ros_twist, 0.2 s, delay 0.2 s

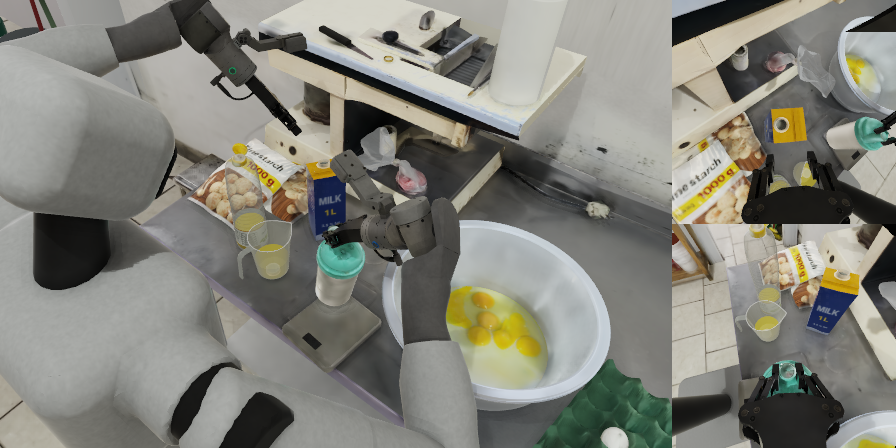R 426 -4 220, 16 74 -65, 98 -22 -1, 23. L 557 212 296, 35 -49 -80, -56 -79 24, 46. Camera -102 -432 932, 55 44 -71, 63 -78 0

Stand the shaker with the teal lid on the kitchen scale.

right_twist: {linear: {x: -0.048, y: -0.011, z: -0.049}, angular: {x: 0.00, y: 0.00, z: 0.00}}
right_gripper: {position: 0.000}
left_twist: {linear: {x: 0.000, y: 0.000, z: 0.000}, angular: {x: 0.00, y: 0.00, z: 0.00}}
left_gripper: {position: 0.046}
